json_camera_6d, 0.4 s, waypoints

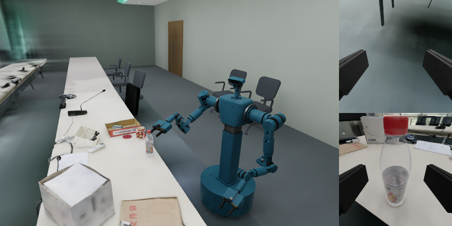R -130 174 1844, -62 53 -57, -76 -22 62, 72. L 413 718 1638, -61 77 -19, -60 -30 74, 72. Base. Camera 975, 0 -94 -34
{"right": {"position": [-0.130, 0.174, 1.844], "rotation": [-0.198, -0.818, -0.541, -0.755, -0.224, 0.616], "gripper": 0.072}, "left": {"position": [0.413, 0.718, 1.638], "rotation": [-0.517, -0.565, -0.643, -0.600, -0.296, 0.743], "gripper": 0.072}, "base": [0.000, 0.000, 0.000]}

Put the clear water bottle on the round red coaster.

{"right": {"position": [-0.166, 0.240, 1.822], "rotation": [-0.206, -0.820, -0.535, -0.750, -0.219, 0.624], "gripper": 0.072}, "left": {"position": [0.413, 0.718, 1.638], "rotation": [-0.518, -0.565, -0.643, -0.600, -0.295, 0.743], "gripper": 0.072}, "base": [0.000, 0.000, -0.001]}
